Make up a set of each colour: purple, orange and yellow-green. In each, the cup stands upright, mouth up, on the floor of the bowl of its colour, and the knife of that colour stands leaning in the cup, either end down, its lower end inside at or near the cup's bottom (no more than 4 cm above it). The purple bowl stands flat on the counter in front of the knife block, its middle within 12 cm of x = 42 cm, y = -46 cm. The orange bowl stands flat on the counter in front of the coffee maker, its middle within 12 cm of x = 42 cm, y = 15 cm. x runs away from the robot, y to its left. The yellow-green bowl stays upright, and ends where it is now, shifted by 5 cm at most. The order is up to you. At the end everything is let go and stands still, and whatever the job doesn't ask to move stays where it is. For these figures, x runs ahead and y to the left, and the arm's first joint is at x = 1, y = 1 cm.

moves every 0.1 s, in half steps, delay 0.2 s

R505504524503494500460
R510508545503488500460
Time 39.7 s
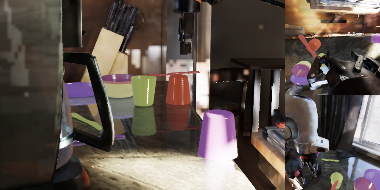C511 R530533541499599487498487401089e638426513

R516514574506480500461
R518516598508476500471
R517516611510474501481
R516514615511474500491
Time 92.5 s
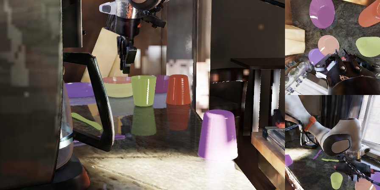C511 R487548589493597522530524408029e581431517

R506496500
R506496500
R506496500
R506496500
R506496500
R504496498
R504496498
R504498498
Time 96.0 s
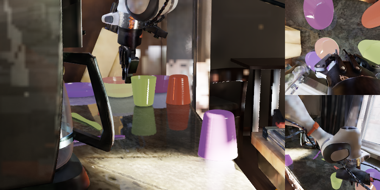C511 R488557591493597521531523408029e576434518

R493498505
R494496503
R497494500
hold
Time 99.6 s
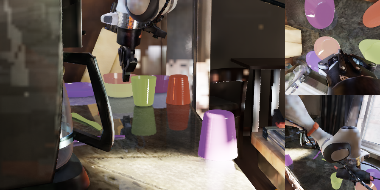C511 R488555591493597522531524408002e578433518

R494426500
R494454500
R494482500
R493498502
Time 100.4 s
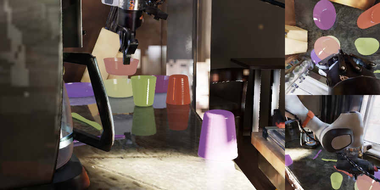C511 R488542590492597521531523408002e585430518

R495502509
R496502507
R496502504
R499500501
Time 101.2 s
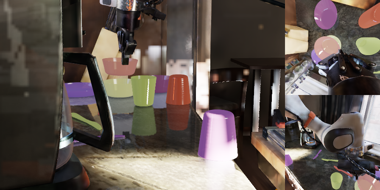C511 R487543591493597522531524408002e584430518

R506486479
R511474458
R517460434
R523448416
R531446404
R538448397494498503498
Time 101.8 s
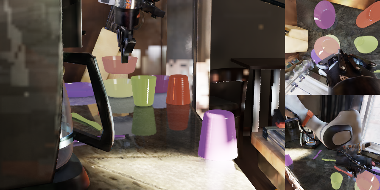C511 R487539586495597524530525408002e587429517

R542452392493498505499
R541456391494498503498
R541460388494498503499
R541464388494498503498
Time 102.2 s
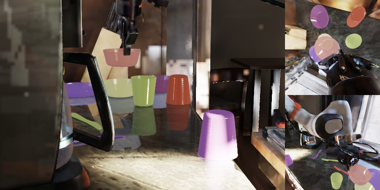C511 R490532574495597524530524408002e597426517

R539468389496496504499
R539472389497496503499
R541478388
R539480389
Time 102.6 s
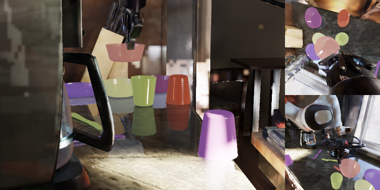C511 R493527560495597523530523407002e607424517

R541486391
R541490391
R541492394
R541498394
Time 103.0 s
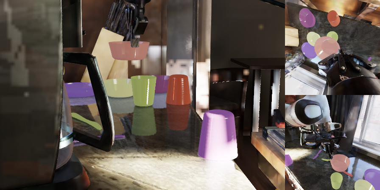C511 R497525545495597522530522407002e614424517

R542502395
R541506396
R541512399
R541516399499496501499
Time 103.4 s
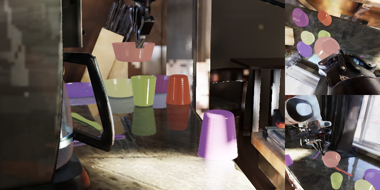C511 R500525530495597522530522407002e618424517

R540518401
R540524401
R540528401
R540532401
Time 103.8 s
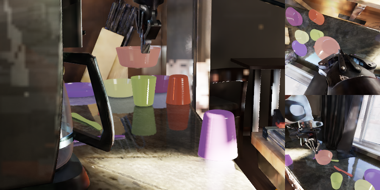C511 R504528516495597523530523408002e620424516

R538536399
R537540398493500502499
R533544400493500502499
R528550401493498502499
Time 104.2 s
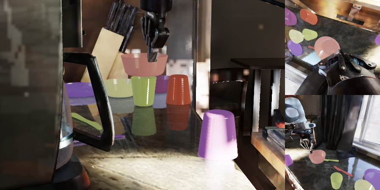C511 R508532503496597524531524408002e620423514

R526558401493498502499
R523564401492498500499
R521568403492500500499
R520570404492500500499
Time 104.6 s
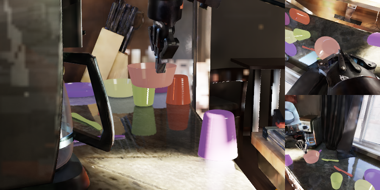C511 R512538491496597524531524408002e617423512

R520568410493500502499
R515554430493498502499
R514552440493498502499
R512548451492500500499
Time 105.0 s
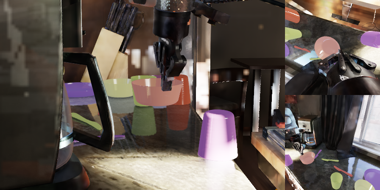C511 R515546479496597524531524408002e612423509

R511546456492500500499
R511538464492500500499
R510536471493500502499
R508536477493500502499
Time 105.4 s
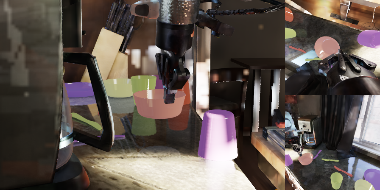C511 R515551475496597524531524408002e609423507

R508534480493498502499
R508534483493498502499
R508532486493498502499
R507532487494498503499
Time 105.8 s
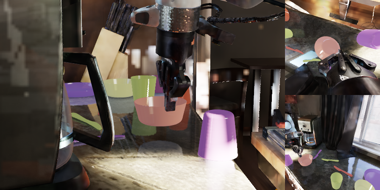C511 R516555474497597523531523408002e606424505

R507532487494498503499
R505526488494498503499
R504520490494498503499
R502514491496498504499
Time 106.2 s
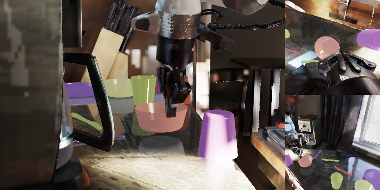C511 R516558473497597523531522407002e604424504

R504510493496498504499
R504510493496498504499
R504510493496496504499
R504508496
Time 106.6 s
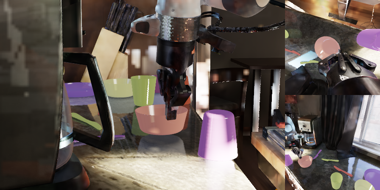C511 R516558473497597522530522407002e603424504

R504506498
hold
R500498503500500500527
R499496501500500500527
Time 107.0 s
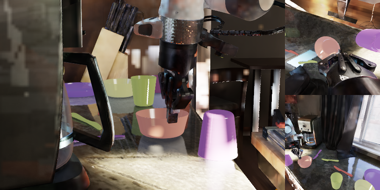C511 R517560472496598521531521407002e603424504

R499496501500500500522
R500496500500500500513
R500496500
R500496500
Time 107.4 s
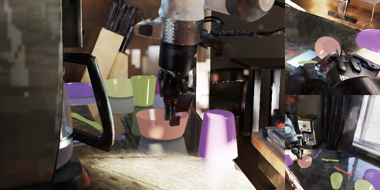C511 R517560472496598521531521407028e604424504

R500496500
R500496500
hold
hold
hold
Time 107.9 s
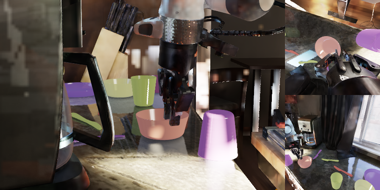C511 R516560472495598520531521407028e604424504

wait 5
R501480499
R503460497
R508444491500512497500
R514432485500522494500
R523446475498536487540
R528464466496546483540
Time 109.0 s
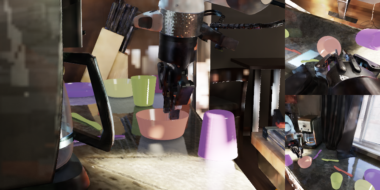C511 R516554472496598522528522407028e607424505

R530482462496550478540
R529492459495552471540
R526500456494550465538
R522506455491548459529
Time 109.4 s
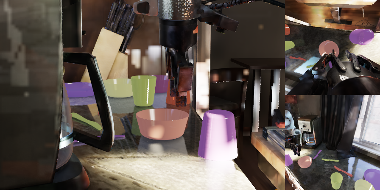C511 R521548470508598520508519402060e608423505

R518508457488544457519
R514510461487542455510
R511510464484540453500
R511508464482538451500
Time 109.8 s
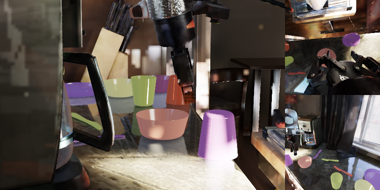C511 R526547465529595511491514401089e602424503

R510508463480534451500
R507506463478532450500
R506506464474528449500
R504506466474526449500
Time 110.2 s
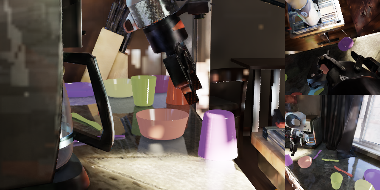C511 R530547461550586496476510404089e593426501

R503508467472524450500
R502508469473520453500
R496508472477516463500
R495508473479514464500
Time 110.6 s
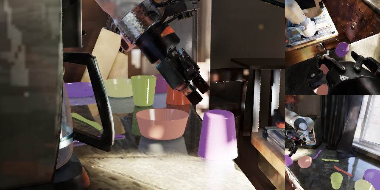C511 R534546457567571479466505406089e584430499

R496506475479514464500
R492504479483510471500
R491506481485510472500
R491506481485510472500
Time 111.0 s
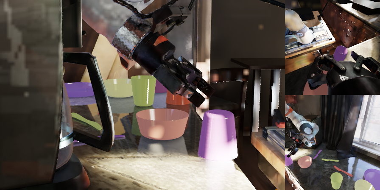C511 R536546455576557470462502408089e576434499

R491506483486508479500
R487508488491506486500
R486508492494506492500
R486506492495504493500
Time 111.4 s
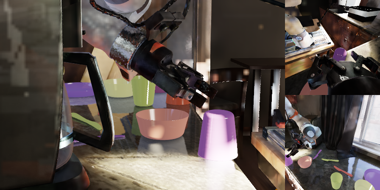C511 R536546454580548465460501409089e572436498

R487504491497504494500
R487506491497504494500
R487508493498504496500
R491508498
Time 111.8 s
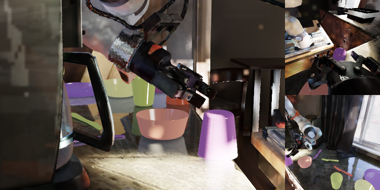C511 R536546453581547464459501409089e570438498

R496506499
hold
hold
R503496497
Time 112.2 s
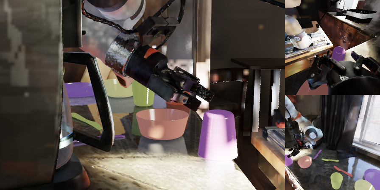C511 R534547453581545462457501410089e568439498

R501496499
R503498500
hold
R503498503
